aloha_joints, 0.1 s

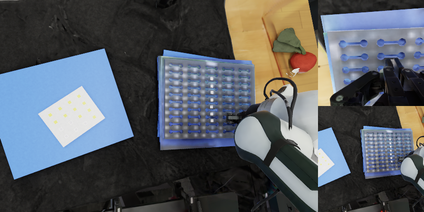R joints -22 19 2 -132 -1 150 -20, 487 -173 61, 0 1 -100, -5 100 1, 4. Camera 448 238 720, 10 -25 -96, 5 -96 26
[-0.383, 0.330, 0.039, -2.307, -0.018, 2.625, -0.353, 0.05]

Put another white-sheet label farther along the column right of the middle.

[-0.383, 0.330, 0.039, -2.307, -0.018, 2.625, -0.354, 0.00]
